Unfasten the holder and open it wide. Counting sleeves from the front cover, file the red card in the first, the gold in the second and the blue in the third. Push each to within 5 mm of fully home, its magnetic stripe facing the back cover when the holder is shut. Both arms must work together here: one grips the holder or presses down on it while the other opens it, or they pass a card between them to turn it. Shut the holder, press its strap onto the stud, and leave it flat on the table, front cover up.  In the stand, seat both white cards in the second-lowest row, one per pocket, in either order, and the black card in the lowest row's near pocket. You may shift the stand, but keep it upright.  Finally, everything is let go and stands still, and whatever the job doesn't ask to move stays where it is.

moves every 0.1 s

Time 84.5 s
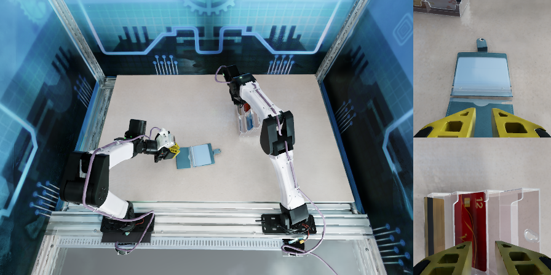C561 R544717422538582543590457503019 L469718358585551514517499401015

hold
hold
hold
R502505501499501502500
R505509503498502503500
R506513503497502504500
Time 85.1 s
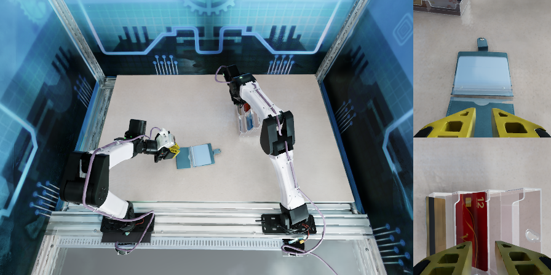C561 R544717422537583543591458503019 L469719358585551514517499401015

R508516504497502505500
R508517504497503504500
R506519503497502503500
R502521503497501502500
R500521502498501502500
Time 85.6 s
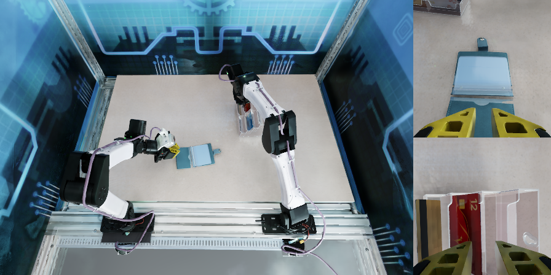C561 R546718422534584542592461502019 L469719358585551514517499401015

R501523502
R502527501497501501500
R502524500497501500500
R502521501
R502520501
